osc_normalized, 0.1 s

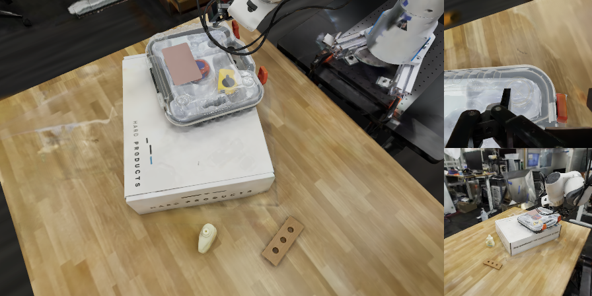R 400 -296 189, -7 -58 -81, -92 36 -18, 80. Camera 807 147 650, -30 -35 -89, -76 65 0

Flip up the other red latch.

[0.005, 0.022, 0.058, 0.005, 0.000, 0.000, -1.00]
